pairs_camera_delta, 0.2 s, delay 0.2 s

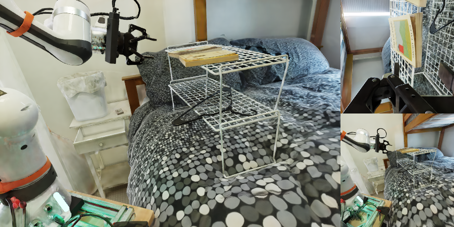R -65 -245 753, 92 2 40, -17 92 35, 61. Camera 490, -12 -90 -43

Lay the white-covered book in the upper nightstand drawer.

position x=+7 y=-6 z=+2 rotation rx=-1.6 ry=-0.3 rz=-1.2 grip=-1
